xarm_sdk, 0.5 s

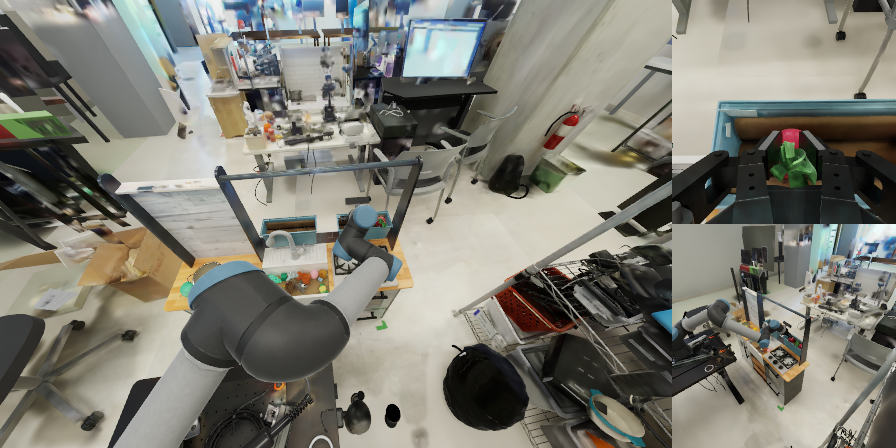R 844 -430 201, 64 0 -77, 0 -100 0, 19. Camera 247 -302 904, 63 -5 -78, -8 -100 0
arm.set_servo_cartesian([844.1, -430.5, 200.9, -179.9, -39.8, 0.1])
arm.set_gripper_position(188)

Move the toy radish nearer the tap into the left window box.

arm.set_servo_cartesian([843.1, -398.9, 279.9, -180.0, -39.8, 0.1])
arm.set_gripper_position(0)
